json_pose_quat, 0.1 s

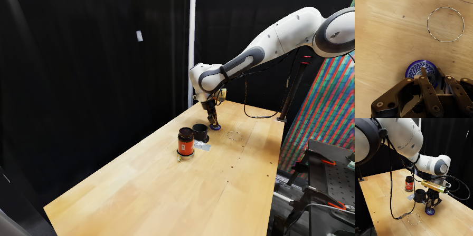R 641 -21 30, -39 -15 -91, -36 93 0, 19. Camera 359 656 478, 56 -66 -50, -77 -64 -1
{"arm": {"position": [0.641, -0.021, 0.030], "rotation": [0.208, 0.176, -0.961, 0.041], "gripper": 0.019}}

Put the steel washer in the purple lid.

{"arm": {"position": [0.642, -0.022, 0.037], "rotation": [0.216, 0.183, -0.958, 0.039], "gripper": 0.000}}
